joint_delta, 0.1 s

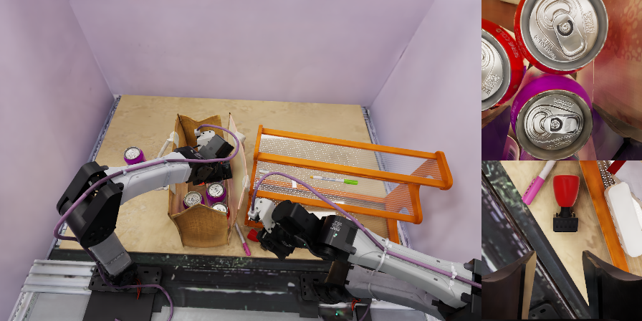R joints 63 51 37 -42 2 1, 104 -116 113, 29 49 -82, 87 -49 2, 45. L joints -42 98 67 -31 -24 -49, 322 75 88, 58 1 -81, 20 -97 13, 74. Camera -127 -15 860, 55 0 -83, 4 -100 2

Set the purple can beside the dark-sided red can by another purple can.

R500500500500500500501 L500497499503503499476
